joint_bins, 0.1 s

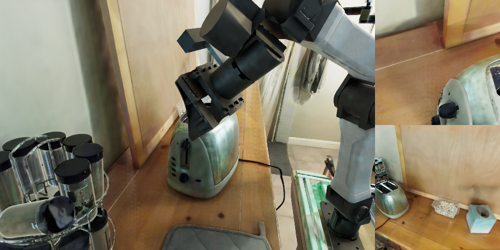R joints 31 100 125 -80 34 37, 350 127 223, 69 -24 -68, -30 -95 3, 74. Camera 258 524 422, 28 -86 -43, -95 -30 -1

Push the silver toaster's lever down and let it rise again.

129 128 129 127 128 127 255
